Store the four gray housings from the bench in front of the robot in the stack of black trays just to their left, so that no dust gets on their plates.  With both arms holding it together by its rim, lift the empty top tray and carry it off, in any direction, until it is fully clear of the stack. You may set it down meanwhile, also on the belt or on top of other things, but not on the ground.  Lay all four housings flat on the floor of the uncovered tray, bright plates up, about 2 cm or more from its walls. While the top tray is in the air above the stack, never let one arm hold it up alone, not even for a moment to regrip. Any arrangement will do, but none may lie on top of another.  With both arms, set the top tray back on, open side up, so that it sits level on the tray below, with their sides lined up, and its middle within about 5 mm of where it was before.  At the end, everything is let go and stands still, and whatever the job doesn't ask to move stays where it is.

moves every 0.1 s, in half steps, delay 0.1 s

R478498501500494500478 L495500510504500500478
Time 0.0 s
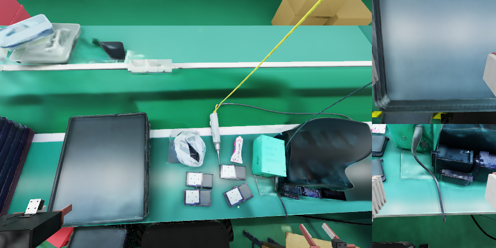C567 R607654225498567575600499504071e626628105 L401646236497595530600502506071e397633175

R464496502500488498478 L489502519508498500478
R428492504502476496486 L487502525508498500486
R400488505502468494495 L487502525508500500495
R386486504502464494500 L480502537514500501500
R384488506504464494500 L473504551520498501500
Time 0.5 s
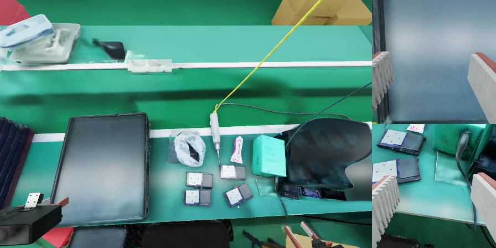C567 R587652225483566573597497525050e624632111 L400646242497592538600501506049e395633174

R382488506504464496500 L471504555522498501500
R380488506502464496500 L473504555520498501500
R379488508502462494500 L473506557522498501500
R379488508504462494500 L471506559522498501500
R381490508504464496500 L471508559522498501500
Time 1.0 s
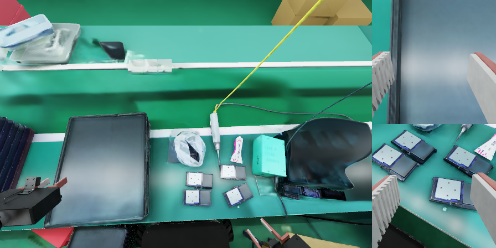C567 R554648225461565565581491558050e615641130 L394646258496583556600500507049e392635168

R380490506502464496500 L471506559522498501500
R380490506502464496500 L473510551520500501500
R379490508502464496500 L475512547518500501500
R379494508502462494500 L476514543516498501500
R379494508502462494500 L476512543516498501500
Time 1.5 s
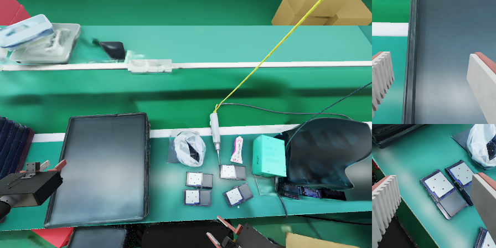C567 R520646226442565549556487582050e599644151 L387647272495570571600499507049e392637163

R379494508502464496500 L482518529512498501500
R379494508502464496500 L491522514
R378496505502464496500 L494524506502500500500
R378498505502464496500 L492522508504500500500
R379504508502464496500 L494518504
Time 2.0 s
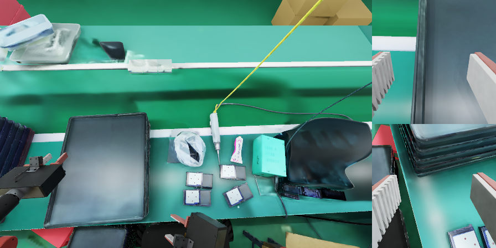C567 R487645226431567527522484596050e582639171 L384651278494564576600499508049e393638160

R379506508502464496500 L496516498
R395516508502468496500 L496514498
R411524507502474496500 L496514498
R452534505500486496500 L496510498
R484538505 L496506498
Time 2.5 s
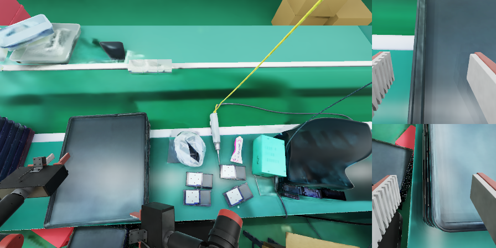C567 R459649226428569508493481598050e567627184 L384654279495564577600499508049e393639158

R500534506 L496504498
R504528506 L496504498
R506516506
R506508506
R506504506
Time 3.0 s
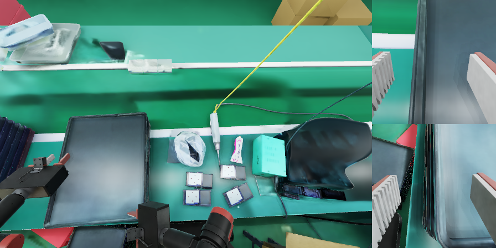C567 R457654226428569507491481598050e566627183 L384655279494564577600499508049e393639158

R506504506
R506504506
R506504506
R504504504
R502502502
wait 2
R500500502500498500485 L498500502500500500493
R498500502500498500485 L496500502500500502493
R496502502500500500491 L496500500
R496500502 L496500502
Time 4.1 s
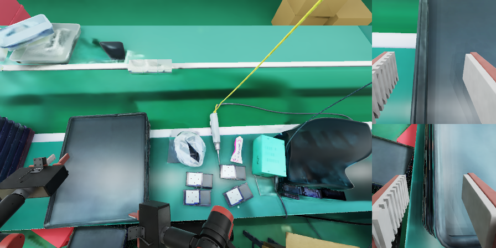C567 R458655226428569507491481598037e566627183 L384655278494564577600499508043e393639158

R496500502 L494500502
R496500502 L494500502
R496502504 L496500502
R496502504 L496500500
R496500502 L496500500
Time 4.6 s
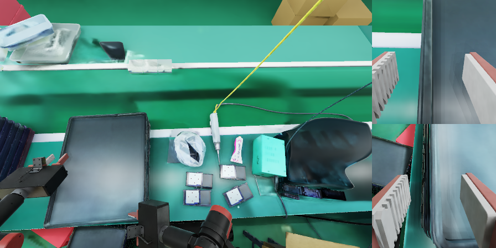C567 R457656227428570507492481598035e565627184 L382655279494564576600500508043e392638158

R498500502500498500491 L498502500498500500484
R500502502500498500491 L500504502498500500484
R500504500500500500495 L500504502500500500491
R498504500 L500504500
R500504500 L498504500
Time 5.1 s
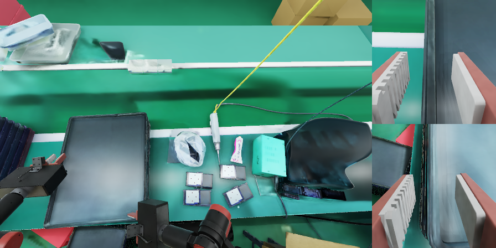C567 R456656227428569507491481598028e565626184 L382656279494564576600500508028e392638158

R500504502 L500504500
R500504502 L500504500
R500504500 L500504500
R500504500 L500504500
R500506500 L500504500
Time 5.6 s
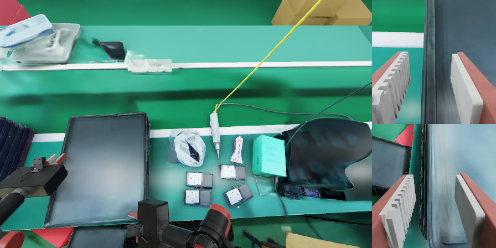C567 R456657228428569507492481598028e565627184 L382657279494564576600500508027e392638158

R500504500 L500504500
R500504500 L500504500
R500504500 L500504500
R500506500 L500506500
R500504502 L500504500
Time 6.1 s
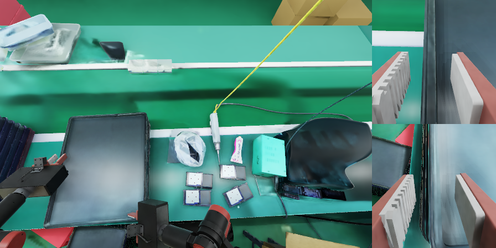C567 R456658227428569507492481598028e565627183 L382658279494564576600500508027e392639157

R500504502 L498504500
R500504500 L498504500
R498504500 L500504500
R500506500 L500504500
R500506500 L500506500
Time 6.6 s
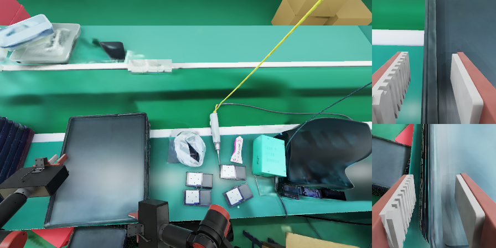C567 R456659227428569507492481598028e565627183 L382659279494564576600500508027e392639157

L500504500
R500504500 L500504500
R500504500 L500504502
R500504502 L500504500
R500504502 L500504500
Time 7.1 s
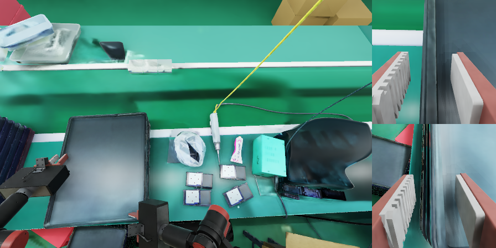C567 R456660227428569507492481598028e565627183 L382659279494564577600500508027e393639156

R500500500 L500500500
R500500500
hold
hold
R500498500500500500489 L500500500500500500489
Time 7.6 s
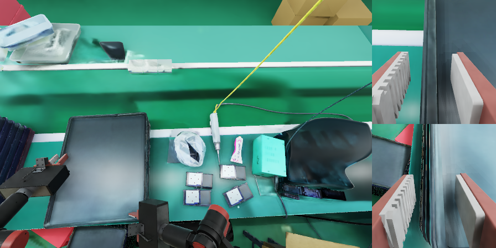C567 R456660227428569507491481598028e565627183 L382659279494564577600500508027e393639156

R500496500500500500489 L500498500500500500489
R500498500500500500478 L500498500500500500478
R500498500500500500481 L500500500500500500482
R500500500500500500490 L500500500500500500491
R500500500500500500493 L500498500500500500493
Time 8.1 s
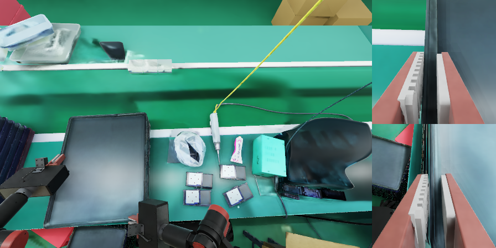C567 R456660227428569507491481598008e565627183 L381659279493564577600500509008e393639157

R500500500500500500493 L500500500500500500493
R500500500500500500493 L500500500500500500493
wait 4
R500492500 L500492500
R500486500 L500486500
R508468500 L506468500
R514450501 L514450501
R560462503 L560460505
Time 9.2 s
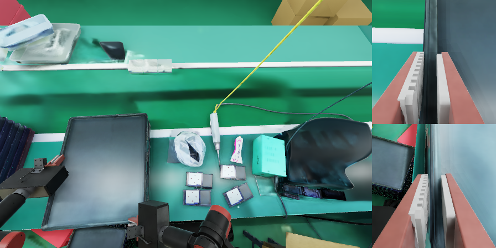C567 R457655226429570506491482598008e567628183 L383656278494565575600499509008e394639158

R602480503 L602478505
R622496507 L624492505
R624500505 L626496507
R626502505 L626498505500502500493
R626502505500502500493 L626498505
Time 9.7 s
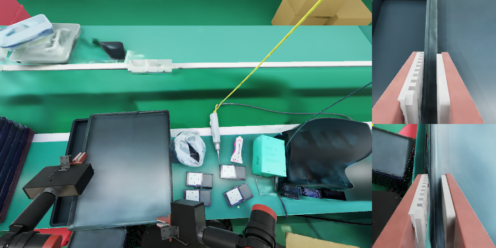C567 R484651228428569507491482598009e583634182 L410651279493565576600500509008e410640163

R626504505 L626498505
R624504505 L626498505
R624502505 L626498505502502500493
R626502505 L626498505
R626502505 L626498505
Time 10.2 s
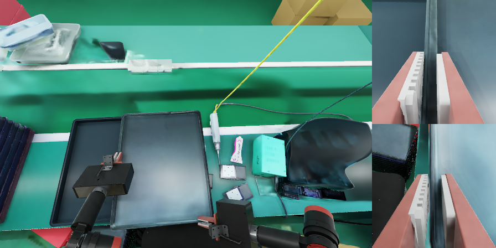C567 R517651228428569507492482598009e605639177 L442652280494565576600500509008e430639165

R626500505 L628496507
R612500504502502500493 L612496506
R598502503 L598494505
R566502502 L566496504
R540500502 L540496502
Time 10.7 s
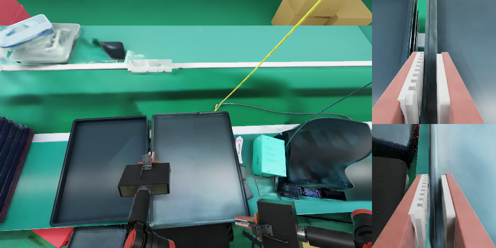C567 R545651229428569507493482598009e623638170 L471652281494565576600500508008e445633168

R518500503 L518498501e495496512
R506500502 L506498500e489500509
hold
hold
hold
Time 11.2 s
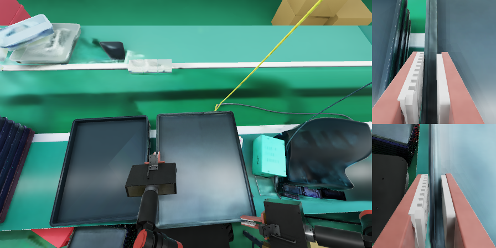C567 R548651229428569507492482598009e625638170 L474652281494565576600500508008e445632169

R488498501 L488496501
R476498503 L476494503
R450500501 L450498501
R426500500 L428500500
R405500511 L407500511500502498493
R395500522 L395502522e427514514
